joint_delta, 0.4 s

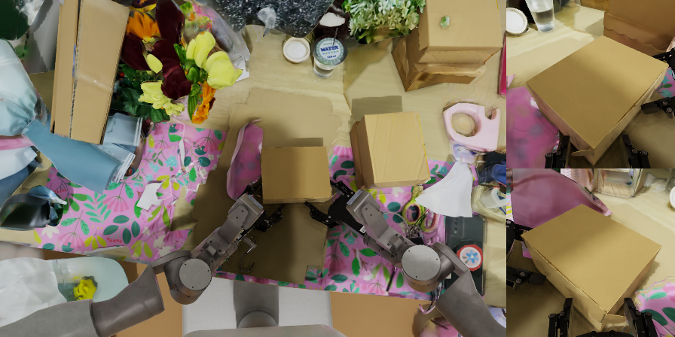R joints -34 56 -14 -119 28 3 7, 326 -152 31, 64 61 -47, 69 -72 1, 61. L joints -13 41 72 -117 -36 18 27, 325 -37 29, 62 -63 -47, -72 -70 -1, 61. Camera 160 4 973, 24 -1 -97, -5 -100 0

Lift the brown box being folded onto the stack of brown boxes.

R458537555439541528488498 L490512482438470551516499
